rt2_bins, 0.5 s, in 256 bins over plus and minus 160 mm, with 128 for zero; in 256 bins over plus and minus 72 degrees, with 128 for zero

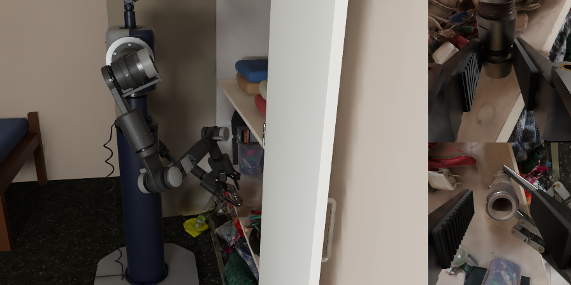R 402 -95 142, 38 29 -88, -90 35 -27, 48. L 435 -62 52, 67 -64 -37, -73 -50 -47, 25. Camera 80 -1768 977, 13 93 -34, 99 -14 0

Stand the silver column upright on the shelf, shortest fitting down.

0 118 119 160 128 128 128 87 130 134 127 126 130 131 230
